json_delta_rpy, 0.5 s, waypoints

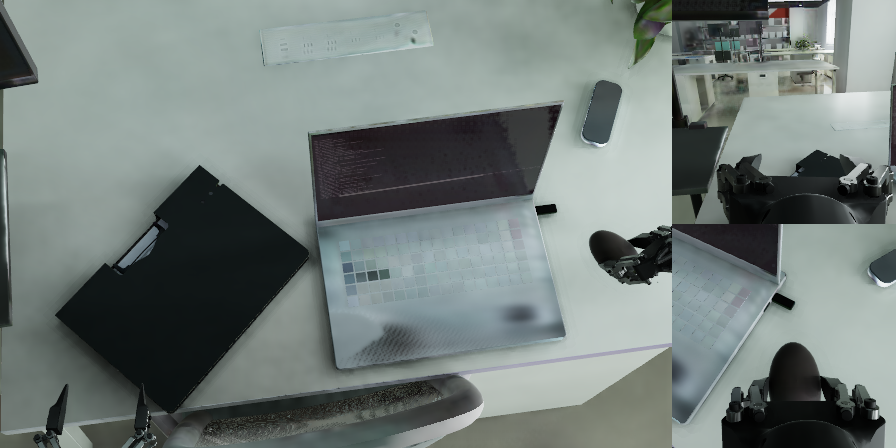R 539 -517 52, 38 22 -90, 49 -87 -1, 59. L 414 217 249, 96 -14 -25, -15 -99 -2, 89. Camera 177 -24 1247, 37 -6 -93, -16 -99 0

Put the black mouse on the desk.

{"right": {"position": {"x": -0.3, "y": -3.2, "z": -22.8}, "rotation": {"roll": -0.3, "pitch": 0.4, "yaw": 0.3}, "grip": 0.20}}
